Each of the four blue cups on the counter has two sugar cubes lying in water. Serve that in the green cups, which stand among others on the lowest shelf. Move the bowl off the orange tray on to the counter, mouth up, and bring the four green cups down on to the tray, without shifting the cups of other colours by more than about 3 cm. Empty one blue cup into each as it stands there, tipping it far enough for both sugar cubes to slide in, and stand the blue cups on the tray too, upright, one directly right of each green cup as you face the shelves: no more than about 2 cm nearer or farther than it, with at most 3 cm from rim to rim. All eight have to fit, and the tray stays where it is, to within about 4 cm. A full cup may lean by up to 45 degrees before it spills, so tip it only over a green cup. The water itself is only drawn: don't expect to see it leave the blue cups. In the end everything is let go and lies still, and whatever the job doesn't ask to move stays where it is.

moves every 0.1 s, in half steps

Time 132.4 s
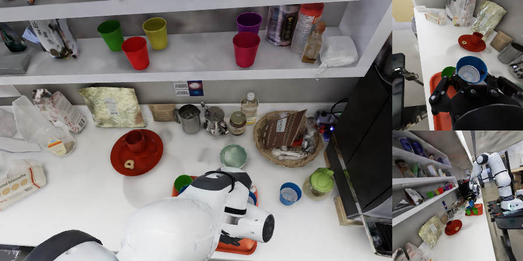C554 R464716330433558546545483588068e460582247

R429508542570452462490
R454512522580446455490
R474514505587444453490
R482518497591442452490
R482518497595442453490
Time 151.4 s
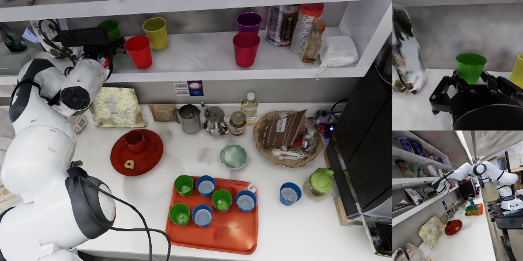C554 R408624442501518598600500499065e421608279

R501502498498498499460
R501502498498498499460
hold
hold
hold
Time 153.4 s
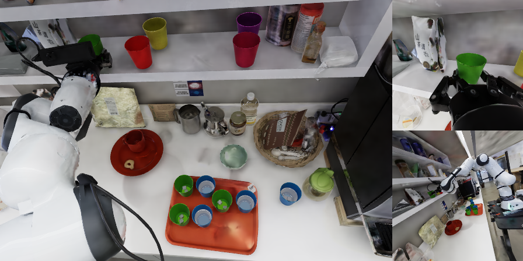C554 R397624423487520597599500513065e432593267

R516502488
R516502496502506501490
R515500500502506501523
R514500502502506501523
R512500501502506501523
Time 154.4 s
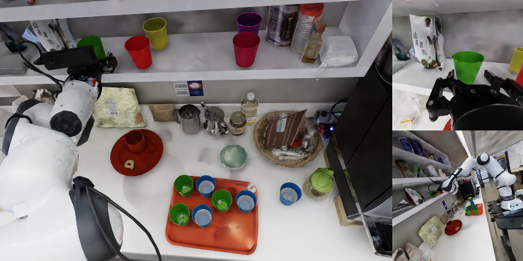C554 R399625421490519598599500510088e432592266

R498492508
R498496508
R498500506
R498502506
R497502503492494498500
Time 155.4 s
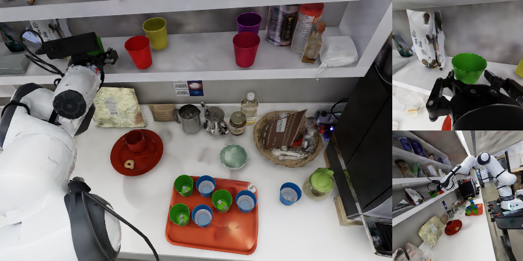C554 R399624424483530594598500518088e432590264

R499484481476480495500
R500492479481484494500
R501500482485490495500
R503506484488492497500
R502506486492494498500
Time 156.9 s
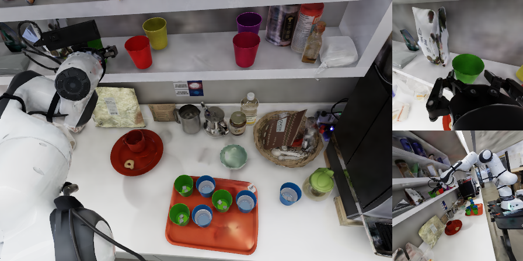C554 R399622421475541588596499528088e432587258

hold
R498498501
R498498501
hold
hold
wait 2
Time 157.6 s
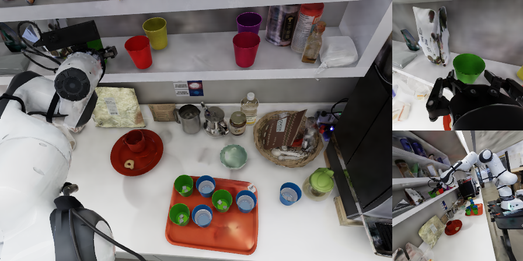C554 R398622421474541587596500528088e432587258

hold
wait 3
R491496508
R481496513
R481496513500502500495
R485498514500502500495
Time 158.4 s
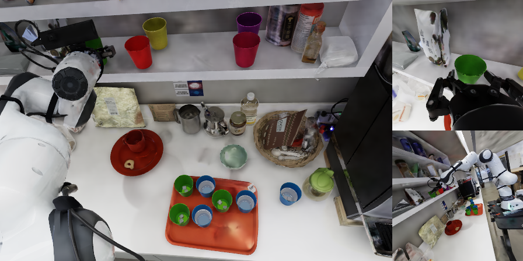C554 R397622421474541587596501528085e432587258

R492500514501500498460
R495502515501500498460
R497504516501500498460
R497504516501500498460
R495506515501500498460
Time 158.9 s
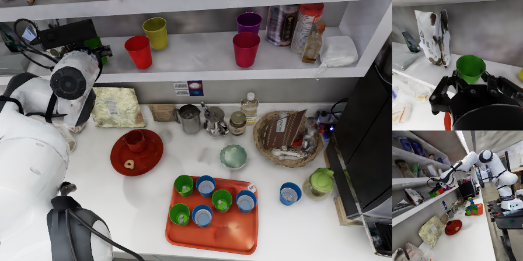C554 R397621422475541588596500527067e431587258

R495506511501500498460
R498488493500500500460
R503472474
R518474426498494499490
R531478380498488501490
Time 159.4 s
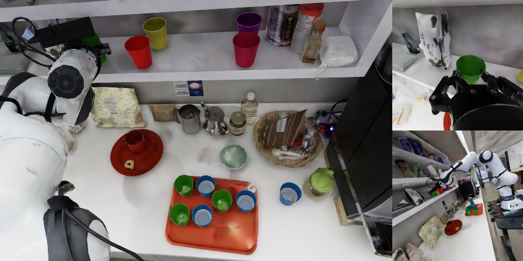C554 R397620422475540588596499527067e430587259

R543488354496476501490
R535488352499468498490
R532488334499450496490
R523490342502448494490
R524494353504450495490
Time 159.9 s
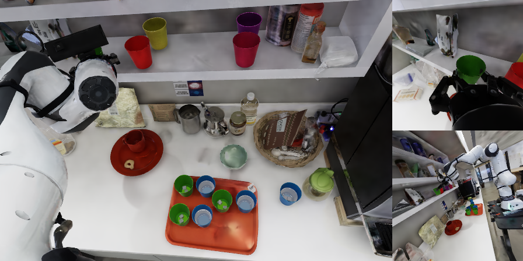C554 R404618402456541580588502548067e440579241

R514498387503466497490
R505502420503480497490
R497506447503490497490
R493508460502494499490
R494506469
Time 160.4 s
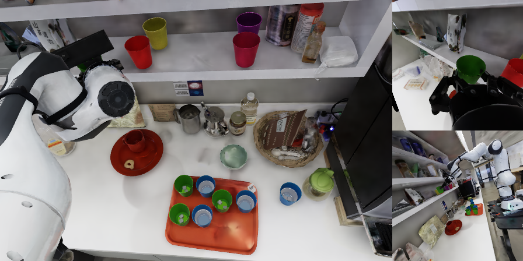C554 R406618393449542575583501556067e442577232

R494502471
R495496474
R498494479
R502496486
R504498495
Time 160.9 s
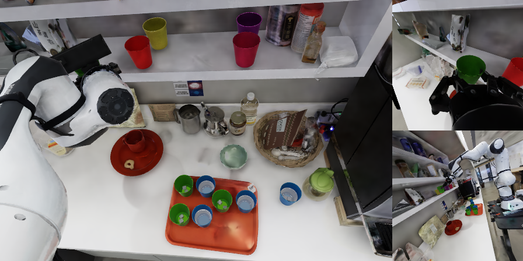C554 R405618390447541575582500557067e442576229

R504502501
R502504507
R500502508
R498502508
R498502508
R500502508
R500500508
R500500508
R500498508
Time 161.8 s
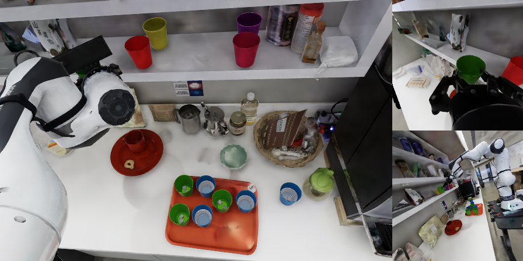C554 R405618389447541575582500558067e442576229

R500498506
R500496506
R501496504
hold
hold
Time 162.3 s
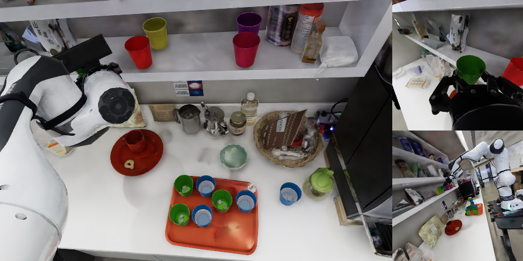C554 R405618390447541575582500558067e442576229

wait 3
R514516487
R526530474
R550558450
R568578426
R586594400
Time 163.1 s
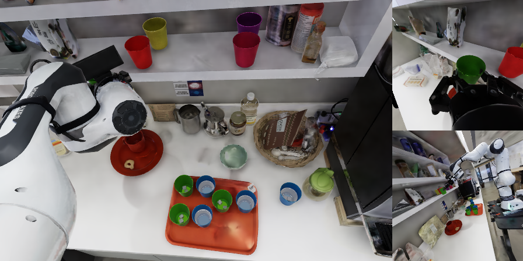C554 R412626387449541575583500556067e443576227

R594600380
R597602368
R594602363
R593604363502498501490
R590604364
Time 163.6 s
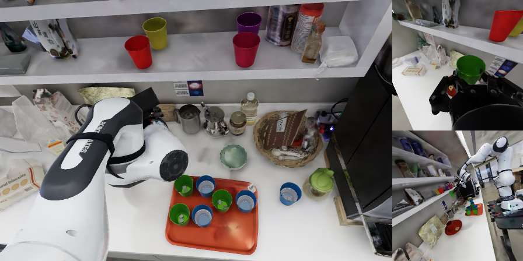C554 R432647370450542575583500556067e447576217

R588604365
R585602367
R584602370
R583600372505498504490
R582602376505498504490
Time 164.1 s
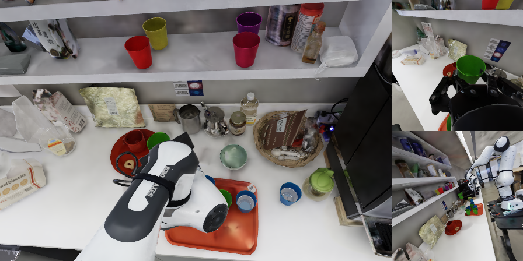C554 R449666352450543576584500555067e449576210

R580602378
R578604377e527504485
R579608381502496501490e530502505
R578612385
R579616388
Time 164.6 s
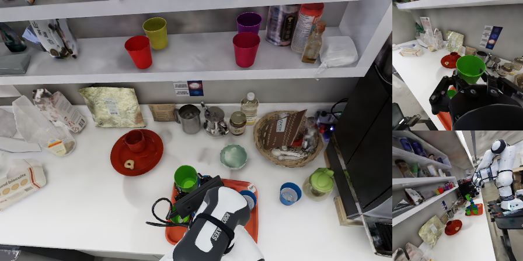C554 R470687330452540578585499553067e454577211

R580620390499496502490
R582624391
R581628395
R580632398496494501490
R566638417496492501490
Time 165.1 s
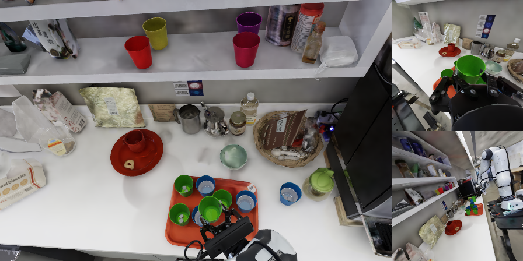C554 R487706311454538580586498551067e463579229

R551644434494492500490
R526646455493490502490
R512644474495492503490
R499638489495492503490
R493632496498494501490
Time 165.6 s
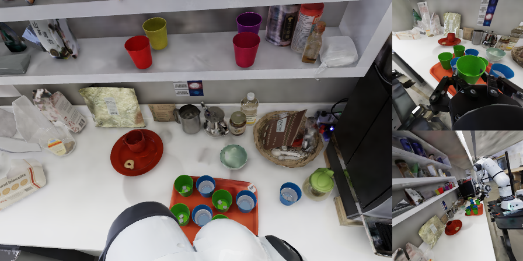C554 R493729304452540578585499553067e476592257

R492610498
R492588498
R495564496
R496544499
R496524499
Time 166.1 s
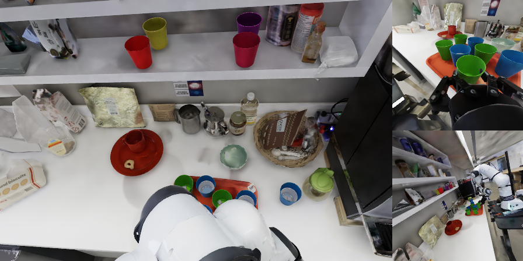C554 R493743304451541577584500554067e483605269

R496510499
R494506498
R495506496
R495506496
R495506496
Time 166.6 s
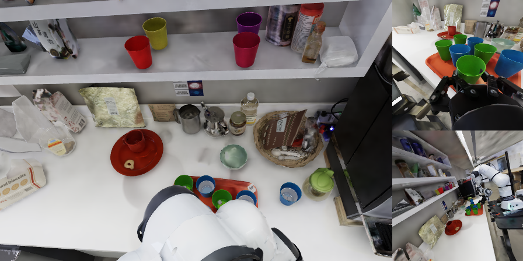C554 R493744304451540577584499554067e484606270

R495506496
R495506496
R495506496
R495506496
R495506496
R495506496
R495506496
R495506496498500501515
R495506496498500501515
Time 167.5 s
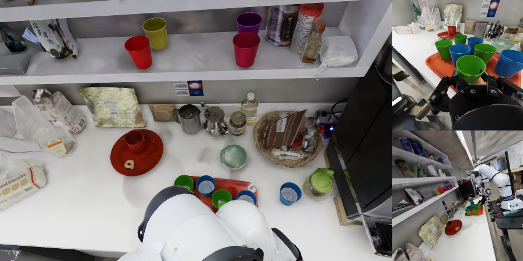C554 R493744304451539577584499554069e484607270

R495506496498500501515
R497504497498500499510
R503496503
R507488506
R508486507
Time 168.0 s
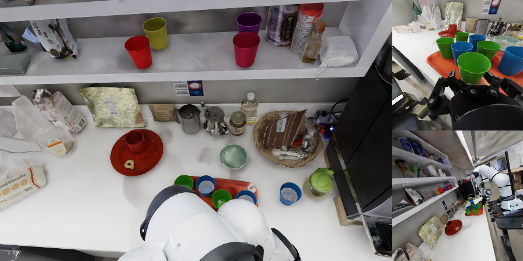C554 R491746303450540577584501554082e484608271

R507486506
R505486506
R503488503
R502490501
R509480482
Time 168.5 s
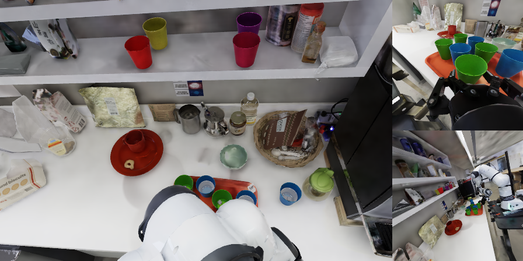C554 R493745305451540577584499554082e484607270

R516470465
R535446439
R547426424499502504500
R576408454498524506500
R601396488498544506500
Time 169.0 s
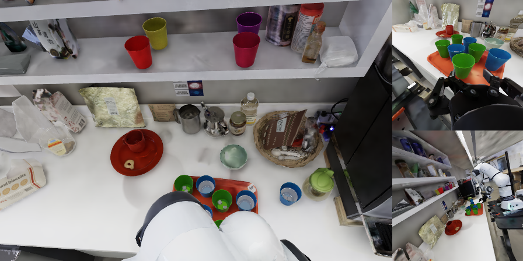C554 R503736296456543579587498549082e483600263

R618406532496564507506
R631420566494578505506
R631446586493584504505
R629468594492586506500
R623502599492582506500
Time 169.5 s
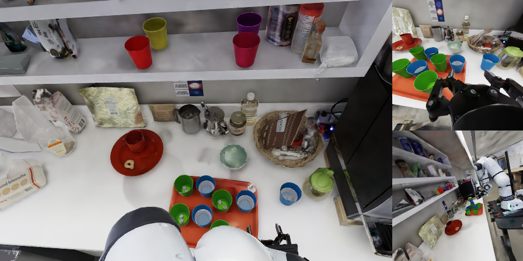C554 R529725306497545589600499504088e475589253

R623530599492578506500
R613556592492566506500
R608574586493554504500
R588580570493538504500
R572582554493526502500
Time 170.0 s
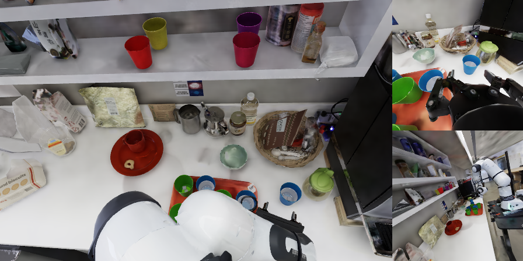C554 R548728321535548581592501460088e471593262

R550566536493514502500
R533548524496506501500
R520532516
R515522513
R511518512
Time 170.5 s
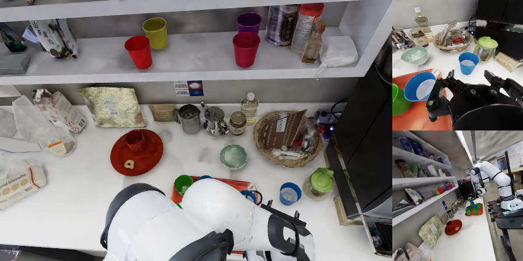C554 R553734325539550577589501455088e472599269

R509518511
R507518510
R504516507
R503510505
R501504502
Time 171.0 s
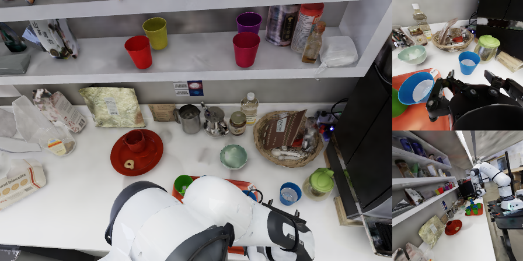C554 R554737326539551577589500455088e473601271

hold
R501494498
R501494498
R501494498
R501494498
R501494498
R498494499
R498494499
R498494501
R498494501
R509504519
R518516537
R535534558
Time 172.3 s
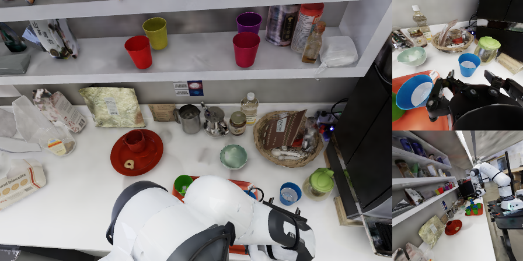C554 R555736328539550578589500455088e473602272

R546554572
R549566569
R545572561494500500500
R532562541493500502500
R523550521493500502500
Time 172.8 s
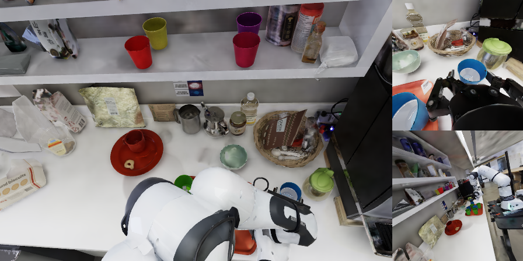C554 R561741340539548579589501455088e476610278

R514536508494502500500
R510526501494502500500
R506522500
R504522501
R502520501
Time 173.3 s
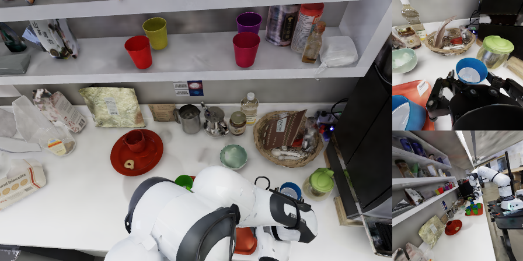C554 R563744340539550577589500455088e476612280

R501516502
R500510500
hold
hold
R500496500
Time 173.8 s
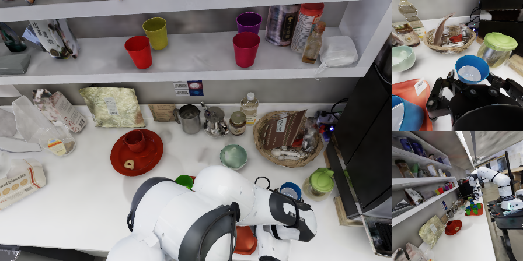C554 R563746340539551577589500455088e477614281

R498496499
R498496499
R498496499
R498496499
R498496499
R498496499
R498496499
R498496499500500500460
R498496499500500500460
R498496499500500500460
R498496499500500500460
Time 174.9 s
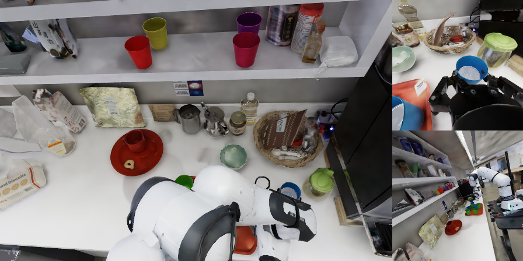C554 R563746340539551577589500455069e477614281

R498498499500500500460
R498498499500500500460
R499472498500500500460
R499448498
R497406497
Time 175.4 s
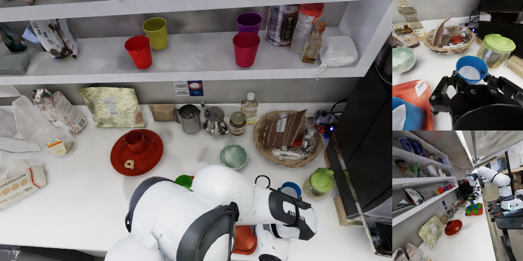C554 R563744340540551576589500454068e476613280

R493370496502496501490
R464356475502480501490
R438354455502466501490
R402388423502446501490
R374422403504432501490
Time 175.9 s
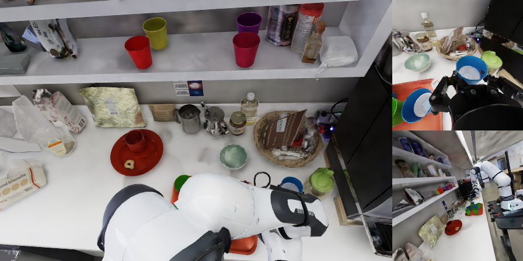C554 R557723335527553580595498470068e472597267

R354452393507422504490
R347468388509418505490
R347474388510416503490
R349474391510416501490
R357474399510420501490
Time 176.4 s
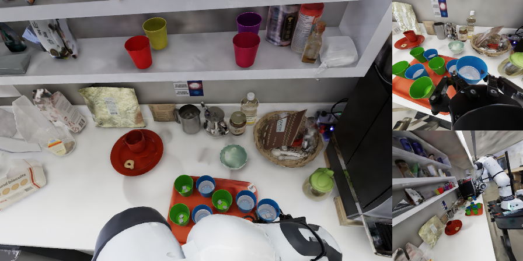C554 R531721314482554582598501520068e473588253

R366474404510422501490
R393476423508438500490
R418478438508450500490
R449480462508468500490
R469480476508480500490
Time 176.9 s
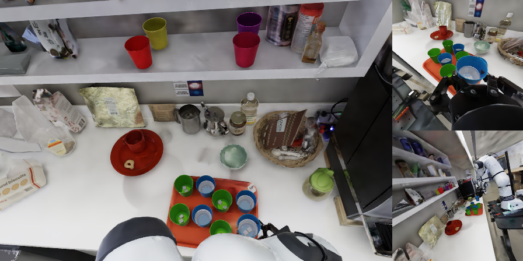C554 R514720303457553573586501550068e474587248

R484482485508488500490
R491482487506492502490
R493482488506494502490
R493482488506494502490
R496484491506496502490
